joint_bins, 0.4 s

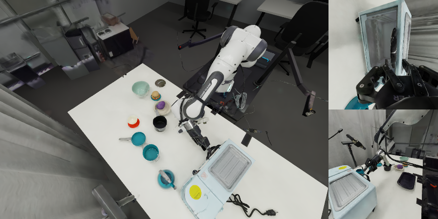R joints 11 33 -12 -105 80 112 -42, 650 206 201, 11 87 -49, 7 48 87, 44. Camera 970 154 990, -39 -36 -85, -67 74 -1

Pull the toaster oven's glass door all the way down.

130 132 130 131 131 131 128 129
